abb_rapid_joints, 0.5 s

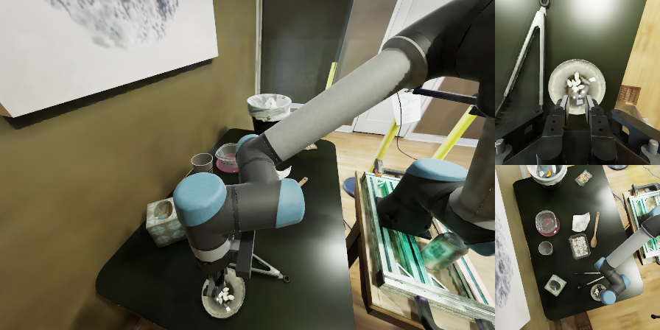R joints -150 -61 95 -124 -90 -165, 483 429 165, 0 0 -100, -25 97 0, 21. Camera 346 569 643, 31 -73 -61, -93 -38 -2
MoveAbsJ [-150.3,-60.7,94.6,-123.6,-90.1,-165.0], vmax, fine, tool0;
g_MoveTo 21.5;

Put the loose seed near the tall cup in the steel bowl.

MoveAbsJ [-150.3,-61.0,94.5,-123.6,-90.1,-165.1], vmax, fine, tool0;
g_MoveTo 21.4;
